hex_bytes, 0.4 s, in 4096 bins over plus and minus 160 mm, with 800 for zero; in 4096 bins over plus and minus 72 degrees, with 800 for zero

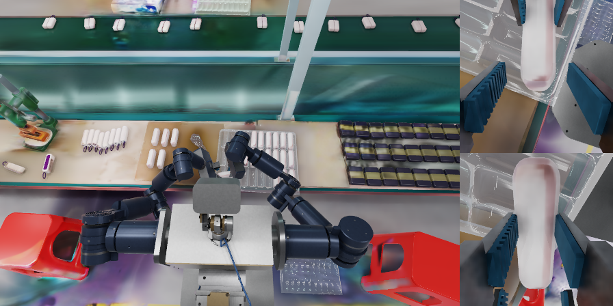R -20 1142 497, -17 98 -5, 27 -1 -96, 26. L -78 1121 482, 42 90 11, 29 -2 -96, 46. Camera 1243, -2 88 47, 100 2 0

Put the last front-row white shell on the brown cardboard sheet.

7FC8048027FF8007FAF0881481E95C80980080C8EC
